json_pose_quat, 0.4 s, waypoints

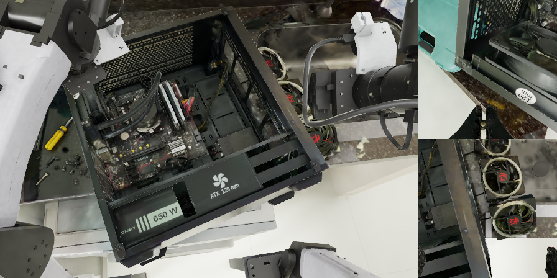R 271 -273 317, 48 -1 -88, -1 -100 0, 94. L 411 180 257, 43 37 -82, -72 -41 -56, 7. Camera 54 -1 725, 37 -11 -92, -14 -99 7
{"right": {"position": [0.271, -0.273, 0.317], "rotation": [0.003, 0.969, -0.004, 0.246], "gripper": 0.094}, "left": {"position": [0.411, 0.180, 0.257], "rotation": [0.279, -0.833, 0.467, -0.102], "gripper": 0.007}}

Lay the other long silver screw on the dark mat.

{"left": {"position": [0.338, 0.270, 0.257], "rotation": [0.146, -0.887, 0.407, -0.160], "gripper": 0.004}}
